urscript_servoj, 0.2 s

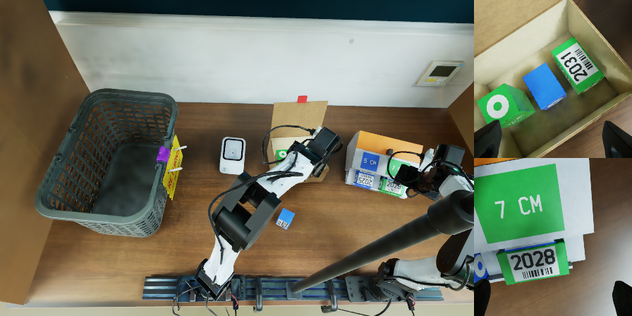R joints -26 82 53 -33 1 3, 311 -399 129, 42 -21 -88, -44 -90 0, 89. L joints -44 106 82 -30 -15 -7, 381 -48 161, 59 -20 -78, -46 -88 -12, 74. Camera -119 211 940, 54 -3 -84, 0 -100 4
servoj([-0.4513, 1.4394, 0.9227, -0.5728, 0.0123, 0.0474]) # right
rq_move(27) # right
servoj([-0.7681, 1.8483, 1.4287, -0.5193, -0.2641, -0.1225]) # left
rq_move(66) # left

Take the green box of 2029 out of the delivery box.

servoj([-0.4555, 1.4178, 0.9305, -0.5753, 0.0029, 0.0353]) # right
servoj([-0.6745, 1.8958, 1.5312, -0.5899, -0.0470, 0.1610]) # left
rq_move(63) # left
